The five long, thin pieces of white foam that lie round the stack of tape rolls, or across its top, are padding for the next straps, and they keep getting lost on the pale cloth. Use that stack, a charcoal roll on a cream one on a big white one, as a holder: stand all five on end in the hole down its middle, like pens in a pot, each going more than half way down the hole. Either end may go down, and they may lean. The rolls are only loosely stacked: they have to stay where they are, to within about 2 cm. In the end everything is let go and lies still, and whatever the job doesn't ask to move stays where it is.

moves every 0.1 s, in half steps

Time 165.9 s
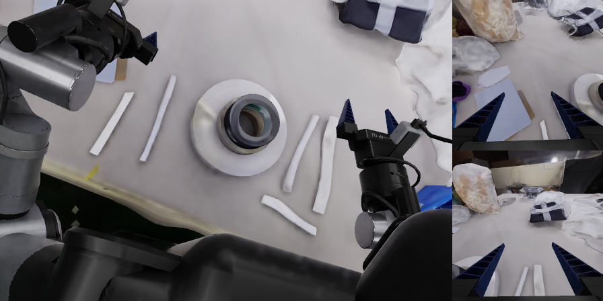C571 R631662303513528595599502486104e617654173 L503666338542560568585501447104e461650235

R484508488488490501460
R468514476475480501460
R463508473473476500462
R463506473475474499481
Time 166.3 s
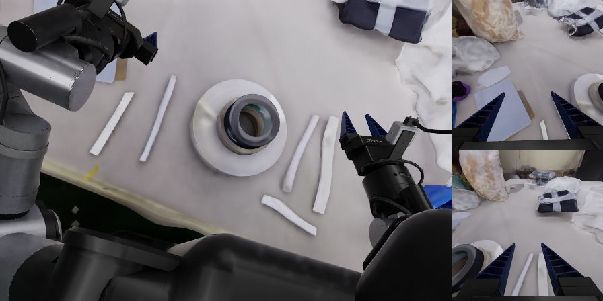C571 R624666298499544590600503500056e628650174 L503666338542560568585501447104e461650235

R464508475474476497492
R465510475474476495500
R462508476474474495500
R464510475473476493500
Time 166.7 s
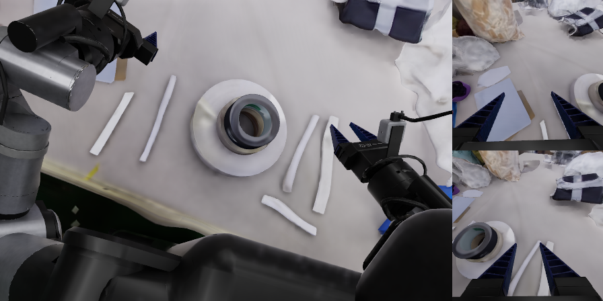C571 R617669292485562577598502517051e641645180 L503666338542560568585501447104e461650235

R464510475475476493500
R463512473475474493500
R467514472474474489500
R467514472476476488500
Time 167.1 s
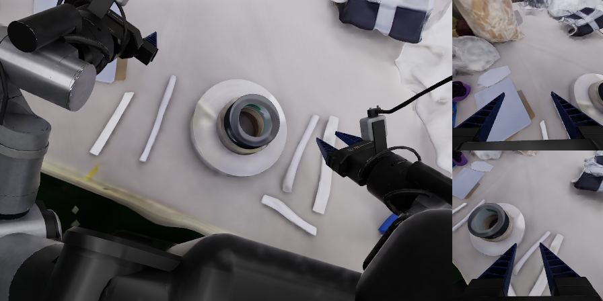C571 R609673286477577560594502535051e648641192 L503666338542560568585501447104e461650235

R466516470476476488500
R468518470475476486500
R471518471475476486500
R472520469475476486500e519466565
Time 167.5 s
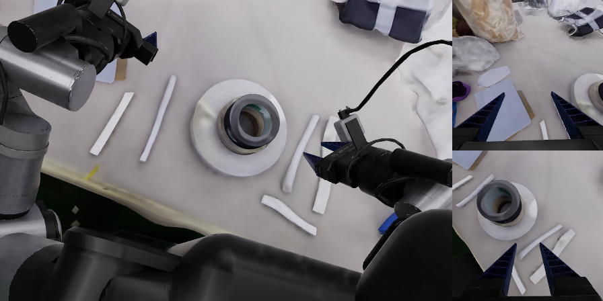C571 R602677278475588540586502550051e650638204 L503666338542560568585501447104e461650235

R472520469477476484500e519460565
R478522467478474482500
R477524465478474482500
R477524465480474481500e494474564
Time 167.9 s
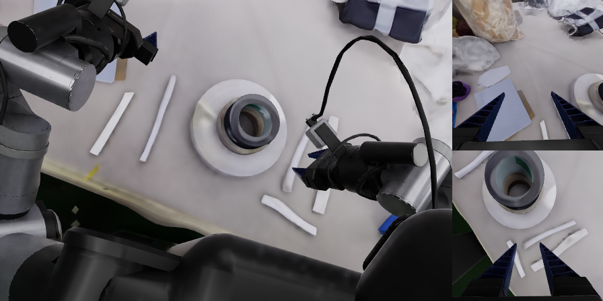C571 R597682271482596520576501565051e650633217 L503666338542560568585501447104e461650235

R477524465480474481500e494466564
R485526465481476478500
R485528463481476478500
R487528462482476476500e471482558
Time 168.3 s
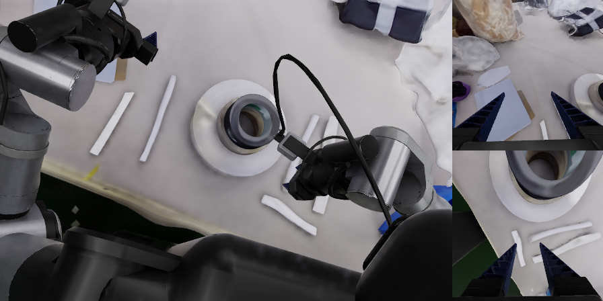C571 R594687264492600505565501576051e647630227 L503666338542560568585501447104e461650235

R492530465482474476500e471474558
R494530466484474475500
R496528466487478477500
R498524471490482480500e470482540
